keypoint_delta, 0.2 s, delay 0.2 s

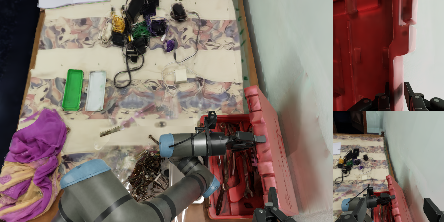R 200 427 63, 17 56 81, 98 -11 -13, 88. L 301 866 295, 100 -8 5, -8 -100 1, 25. Camera 1153, 0 91 42, 100 0 0

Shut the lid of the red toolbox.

L469496499507502500495553499
